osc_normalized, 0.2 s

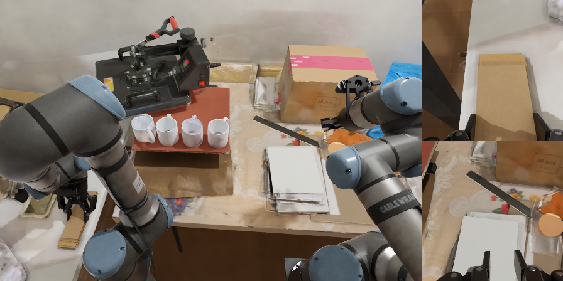R 374 -326 349, 49 8 -87, 17 -99 1, 29. L 169 529 -1, -64 2 -77, 3 100 0, 64. Camera -202 1 968, 63 5 -78, 7 -100 0

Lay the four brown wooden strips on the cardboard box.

[0.000, 0.000, 0.000, 0.000, 0.000, 0.000, 0.33, 0.175, -0.001, 0.152, -0.003, 0.003, 0.002, 0.46]
